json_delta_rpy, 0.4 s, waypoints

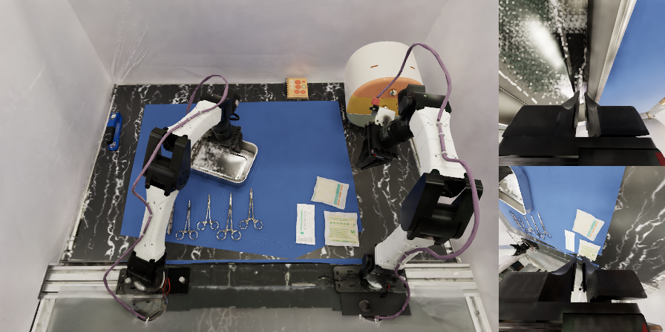R 283 -287 171, 15 42 -89, 1 -91 -42, 13. L 436 76 18, 11 -5 -99, 92 -37 12, 7. Camera -174 15 944, 50 2 -86, 0 -100 -2

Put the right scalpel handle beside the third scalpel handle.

{"right": {"position": {"x": 0.2, "y": 0.3, "z": -0.8}, "rotation": {"roll": -0.3, "pitch": -0.4, "yaw": -0.2}, "grip": 0.13}, "left": {"position": {"x": -31.9, "y": 14.5, "z": -2.3}, "rotation": {"roll": 2.2, "pitch": 4.6, "yaw": -0.1}}}
